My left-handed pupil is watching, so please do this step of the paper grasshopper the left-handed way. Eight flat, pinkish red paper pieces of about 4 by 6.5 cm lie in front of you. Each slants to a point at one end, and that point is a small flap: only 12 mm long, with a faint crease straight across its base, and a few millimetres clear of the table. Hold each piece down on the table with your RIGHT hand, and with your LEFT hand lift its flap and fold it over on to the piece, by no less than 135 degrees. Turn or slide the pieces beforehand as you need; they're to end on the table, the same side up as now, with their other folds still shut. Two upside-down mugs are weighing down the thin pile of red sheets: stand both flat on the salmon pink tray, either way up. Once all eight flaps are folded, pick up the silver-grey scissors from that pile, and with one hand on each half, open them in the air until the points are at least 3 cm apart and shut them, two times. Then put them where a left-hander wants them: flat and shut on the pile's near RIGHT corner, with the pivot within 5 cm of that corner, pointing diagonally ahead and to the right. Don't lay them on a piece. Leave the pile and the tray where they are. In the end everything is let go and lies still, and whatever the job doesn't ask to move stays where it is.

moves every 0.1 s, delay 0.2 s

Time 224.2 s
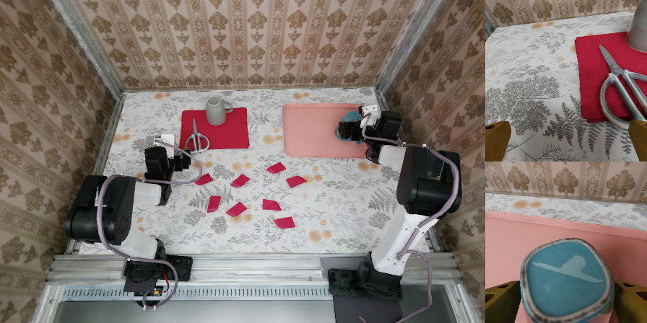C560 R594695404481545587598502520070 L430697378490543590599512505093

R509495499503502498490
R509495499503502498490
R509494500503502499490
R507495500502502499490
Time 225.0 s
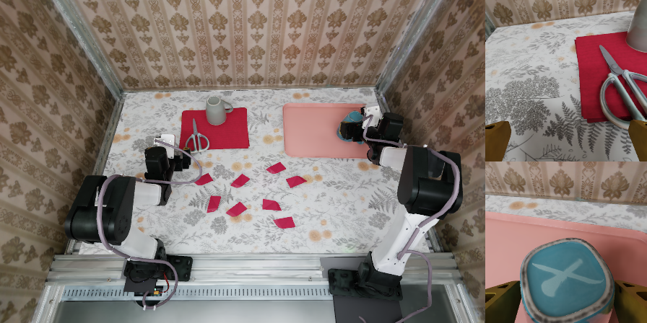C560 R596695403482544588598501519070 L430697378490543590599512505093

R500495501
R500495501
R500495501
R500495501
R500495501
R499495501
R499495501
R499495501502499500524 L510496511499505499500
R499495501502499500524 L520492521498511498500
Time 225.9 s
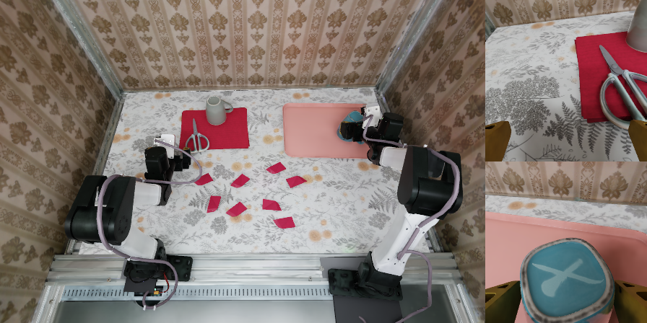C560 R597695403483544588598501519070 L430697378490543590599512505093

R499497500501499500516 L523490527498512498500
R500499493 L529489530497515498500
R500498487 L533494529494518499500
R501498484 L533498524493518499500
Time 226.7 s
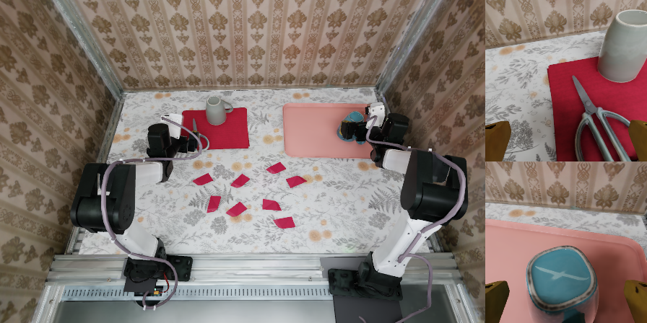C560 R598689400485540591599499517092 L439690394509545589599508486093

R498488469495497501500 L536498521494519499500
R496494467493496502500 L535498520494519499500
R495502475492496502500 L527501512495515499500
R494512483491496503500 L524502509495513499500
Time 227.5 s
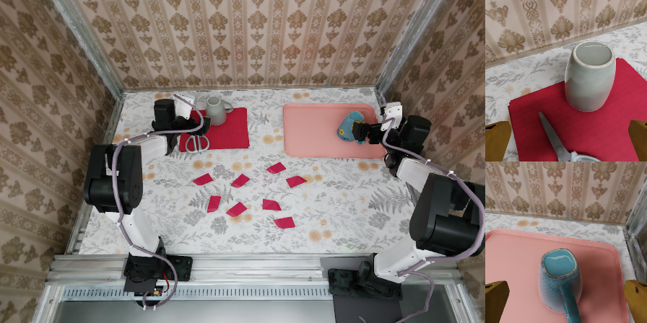C560 R601675389486536592599497516092 L452686408531549581593503463093

R494520492492497502500 L518502504497509500500
R495517493493498502500 L517503504497509500500
R496514495495498502500 L516502505497509500500
R498508497497499501500 L516501506497509499500
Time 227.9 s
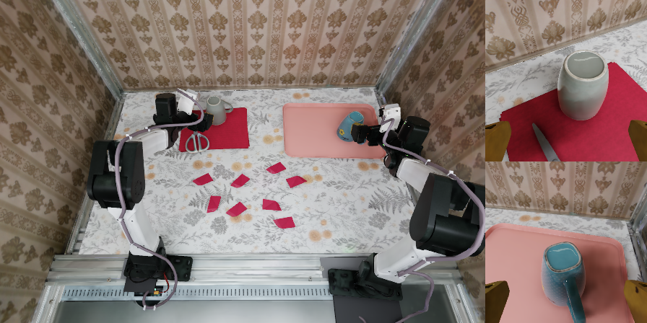C560 R600678388485539591598498517092 L455685411536550579591501458093

R499504499 L514502504498507499500
R500503500 L512504501498506500500
L510505499498505500500
L510505499498505500500
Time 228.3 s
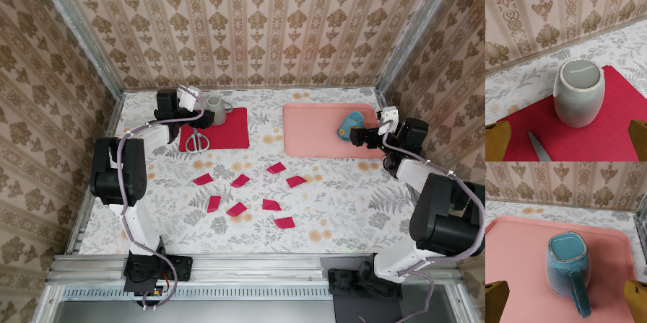C560 R600680387483542589598500519092 L457684413539551577589500454093

L510504499498505500500
L510503500499505500500
L508502500499504500500
L505501500
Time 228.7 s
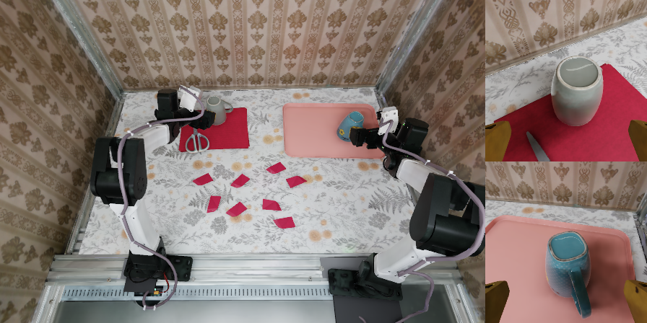C560 R600680387483542589598500519092 L457685412540552576588500453093

hold
hold
hold
hold
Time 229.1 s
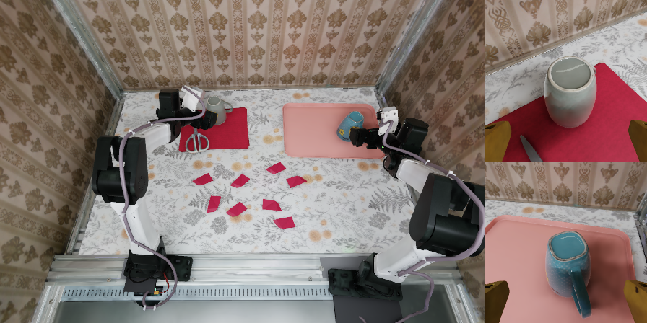C560 R600680387483542589598500519092 L459685412543552574587500450093

L508508509
L514514517
L514514517
L511511517
L506504519503497499500
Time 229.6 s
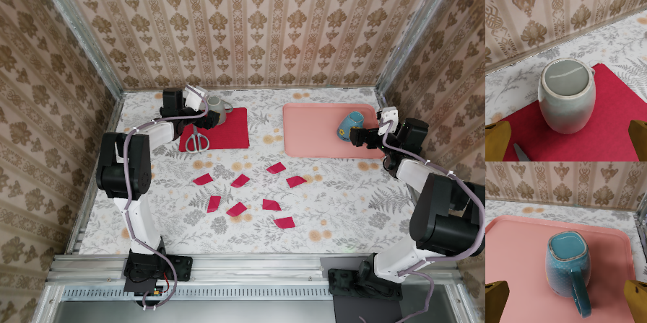C560 R600680387483543589598500519092 L462689415544553572586499448093

L504500521504496499500
L503501519504495499500
L501500515503495499500
L500498515503495499500
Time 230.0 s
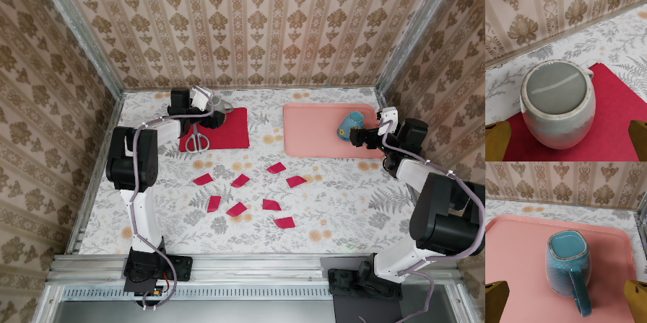C560 R600681387483543589598500519092 L466693419546554570584498446093

L500496515504495499500
L499496515504495499500
L500499514503495499500
L500500514503495499500
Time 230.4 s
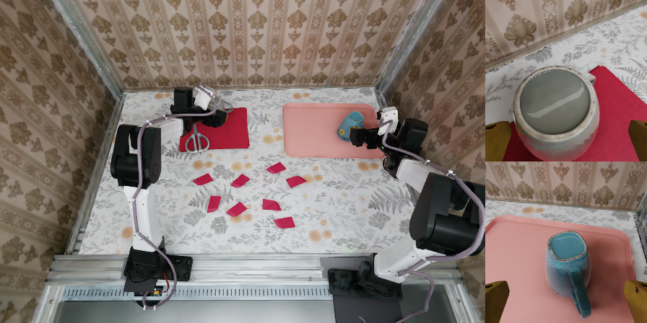C560 R600680387483542589598500519092 L468695421546554570584498446093

L499498513503495499500
L497496510503494499500
L496495509503494499500
L496494508503495499500
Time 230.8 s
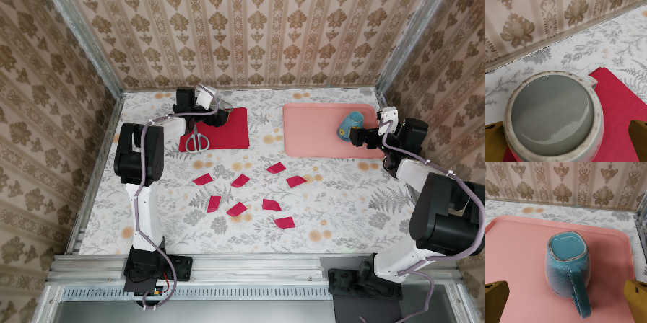C560 R600680387483542589598500519092 L469696423546554570584498446093

L496494508503495499500
L496494508503495499500
L497495507503496500500
L498496505503497500500
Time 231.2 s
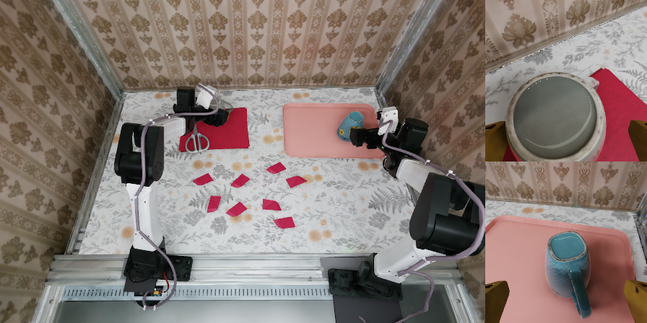C560 R600680387483542589598500519092 L469696424545554571585498447093

L499498503
hold
hold
L500503499
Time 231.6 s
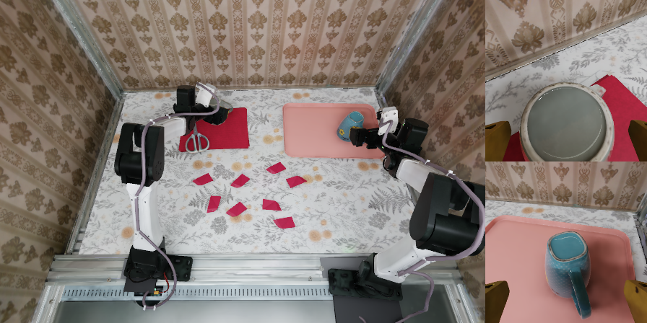C560 R600680387483542589598500519092 L468694425543552574587500450093

L500503498
L500503498
L500502498
L500502498
L500502498
L500502498
L500502498
L500502498499500500492
L500502498499500500492
L500502498499500500484
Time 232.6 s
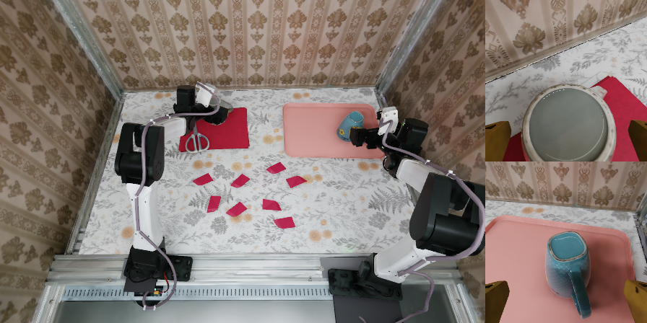C560 R600680387483542589598500519092 L468694426543551575587500450091

L500502498499500500484
L500502499499500500484
L500502498499500500484
L500502498499501500484
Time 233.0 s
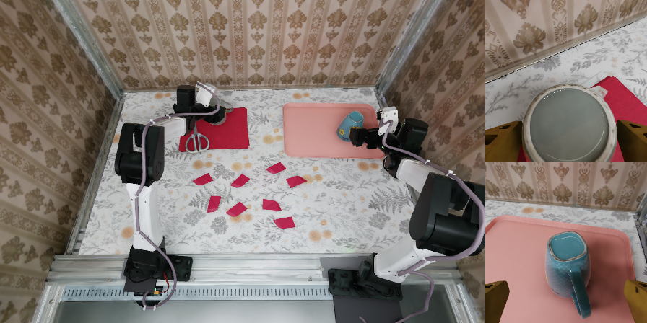C560 R600680387483542589598500519092 L468694426542551575587500451072

L500502498499501500492
L500502498499501500492
L502487498499501500492
L504472497
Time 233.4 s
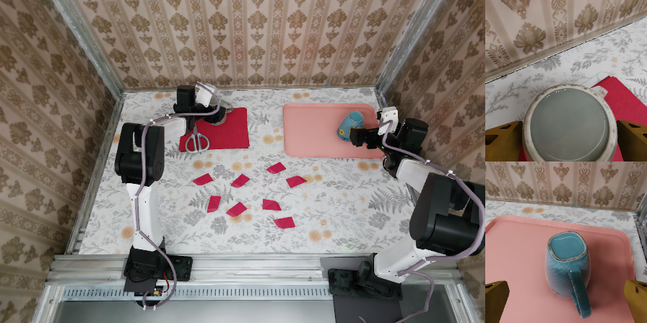C560 R600680387483542589598500519092 L468694426542551575587500451071

L506458496
L508444495
L516431493
L523417493504502499490
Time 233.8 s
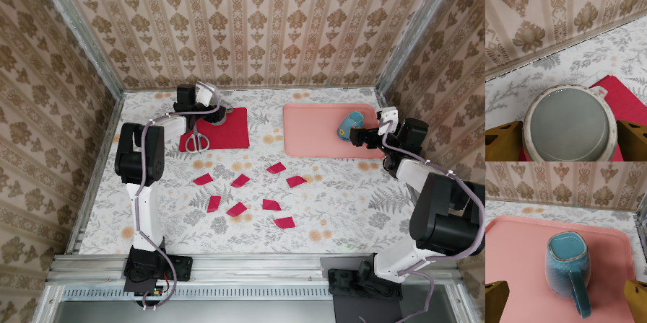C560 R600680387483542589598500519092 L468694425542554573587499450071

L518419499508501498490
L509422505512500497490
L513429504513499496490
L524434500513499496490
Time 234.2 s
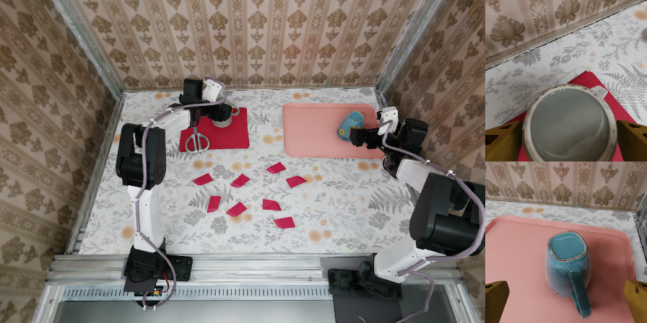C560 R600680387483542589598500519092 L475690421544562566585496447071

L536433497513499496490
L532431500514500496490
L518430505515499495490
L501429513516497494490
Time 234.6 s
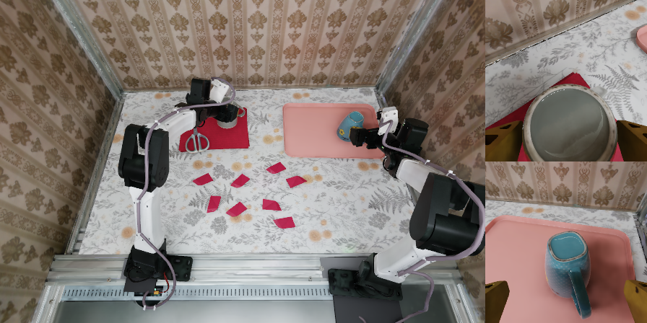C560 R600680387483542589598500519092 L482690418544563564584496446071

L492429517516496494490
L492429517516496494490
L493429517516496494490
L494433515516497495490
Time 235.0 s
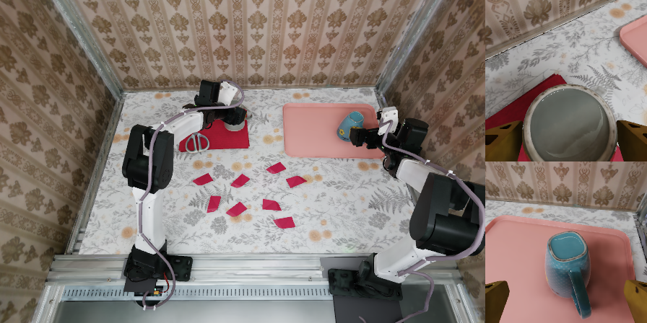C560 R600680387483542589598500519092 L487689416545564562583496444071

L511446506513499496490
L528468496508501497490
L542491489504502498490
L541506487500503500490
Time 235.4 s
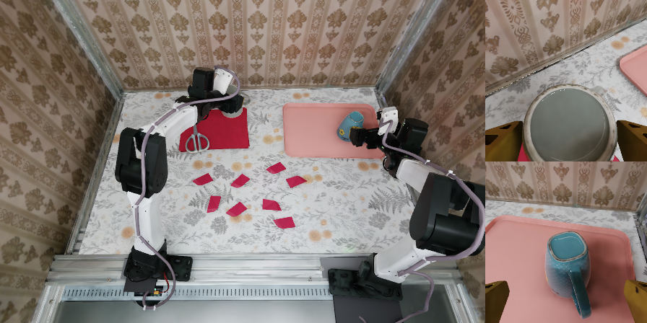C560 R600680387483542589598500519092 L485673420544554571585499447071

L544509485500504500490
L543509488
L544510489500502500490
L537511493
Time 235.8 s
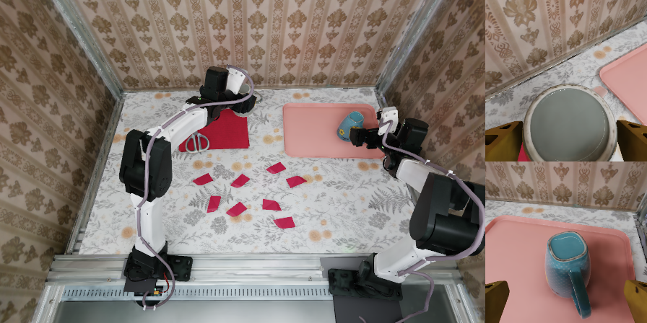C560 R600680387483542589598500519092 L497670415548552571583500444071

L539517492
L541525491497502502490
L546531489496502503490
L540536491495502503490
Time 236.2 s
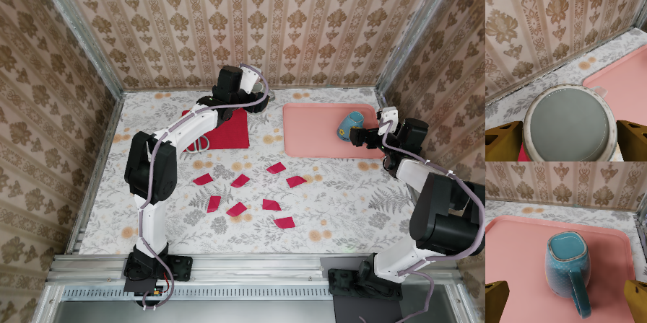C560 R600680387483542589598500519092 L508664412550548572582500443071

L541541488494502504490
L540543489494502505490
L545541488494501505490
L538540489494502505490
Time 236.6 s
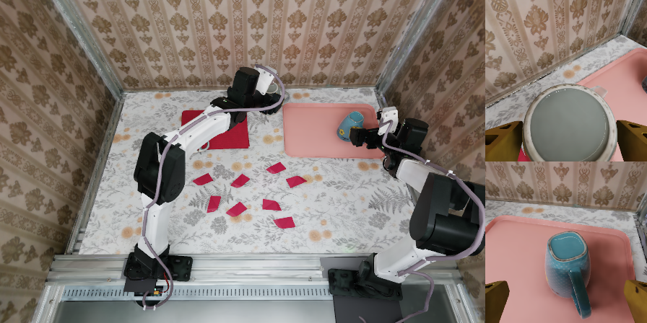C560 R600680387483542589598500519092 L520663409553546571580500440071

L539540487494502506490
L540542487494502506490
L544543487494501506490
L537545487494501506490
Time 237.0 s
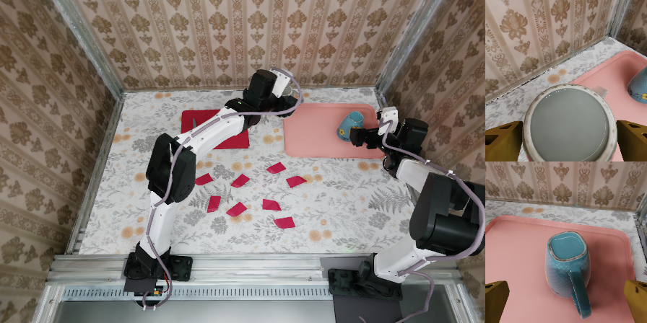C560 R600680387483542589598500519092 L532662406555546570579499438071

L538549485494502507490
L539551485494501507490
L541551487495501507490
L537563487494501507490
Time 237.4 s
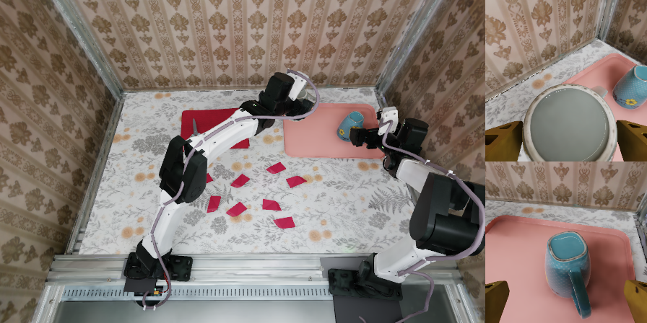C560 R600680387483542589598500519092 L543663403557546568577499436071

L529573488494501507490
L517569492494500507490
L511561497496499507490
L507559499497499505490
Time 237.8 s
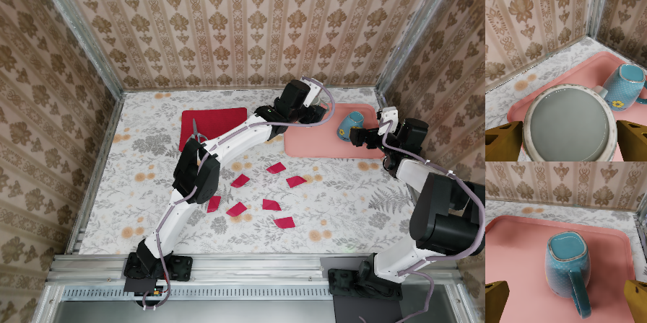C560 R600680387483542589598500519092 L553668400558547566576499435071

L507562498498500505490
L508568498497500505490
L507569497497500506490
L507562497497500505490
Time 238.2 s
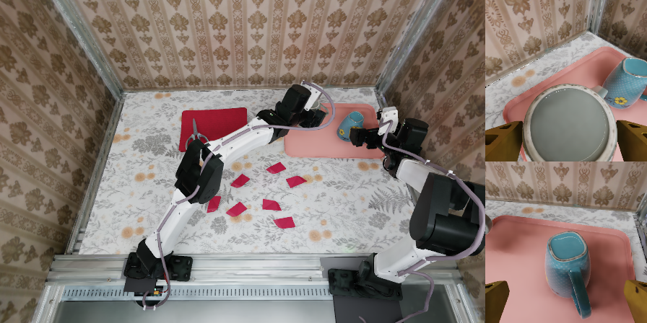C560 R600680387483542589598500519092 L553672400557548567576499436071

L507559496497500505490
L507556496497500505490
L506557496497500505490
L506558495497500505490
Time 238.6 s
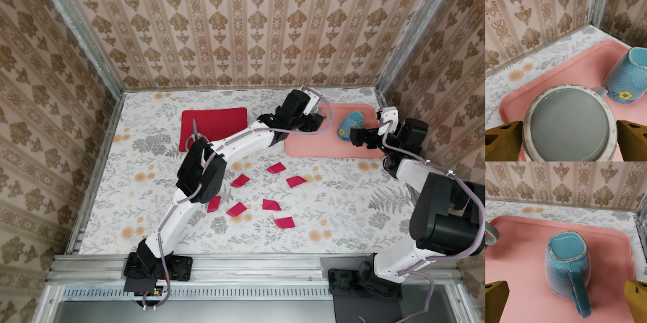C560 R600680387483542589598500519092 L553677401557548567577499436071

L505560495497501505490
L505561495496500505490
L505561495496500506490
L505558495496501506490
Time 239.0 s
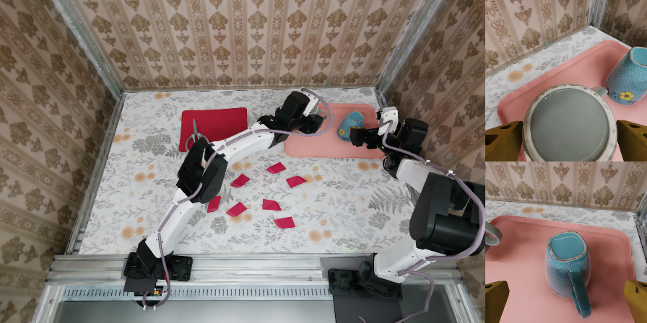C560 R600680387483542589598500519092 L554679401557548567577499436071

L505555494497501505490
L505552494497501505490
L505551494497501505490
L505550494497501505490
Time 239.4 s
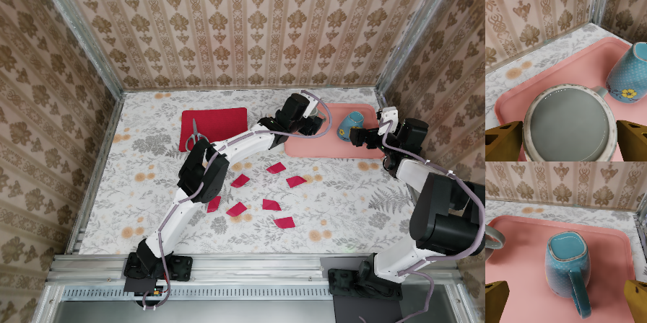C560 R600680387483542589598500519092 L554681401557548567577499436071

L505550494497501506490
L504548494496501506490
L503537493497501505490
L501518495498500503490
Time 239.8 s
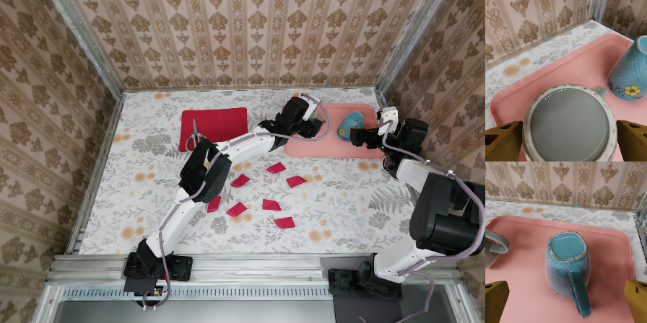C560 R600680387483542589598500519092 L554686401556549567577499436071

hold
L499496502
L498496503
L499496502
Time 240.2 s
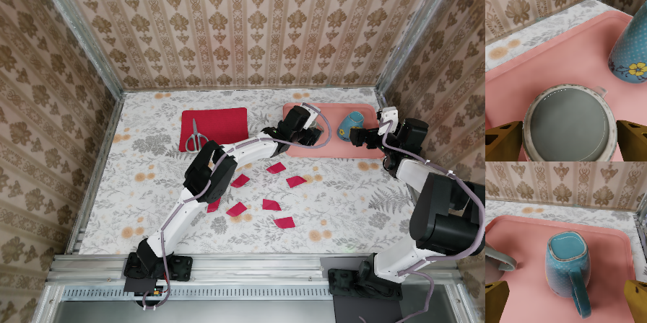C560 R600680387483542589598500519092 L555694399555553565576500435071

L499496502
L499496502
L499497502
L499497502
L499497502
L500496501
L500497500
R491504495495505503500 L501497500500500500522
R482507490491511506500 L500497500500500500522
R475511484487516509492 L496494495500500500515
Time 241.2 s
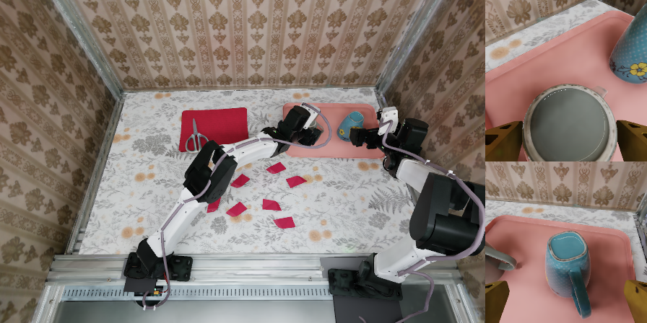C560 R600680387483542589598500518092 L555694399555553565576500435074

R470508480485518510492 L488499489
R474502480486520510490 L479494479498500503500
R480502480485522510494 L472482472
R489503482488518508500 L478475477
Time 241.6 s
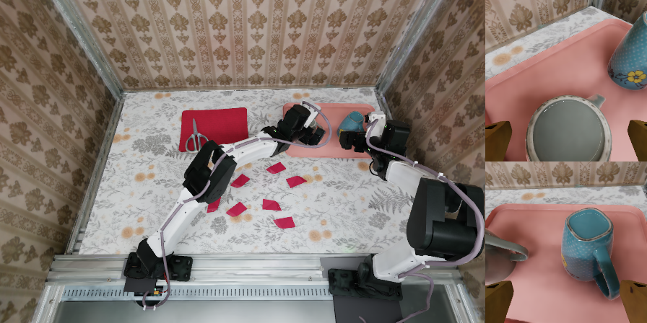C560 R591686384490553584599507507083 L555693399555551566576500436092

R490502483489517507495 L482463478
R490498485490517507495 L483464477
R486493487492516507500 L480474473
R482491487491517508495 L475490469490498500492
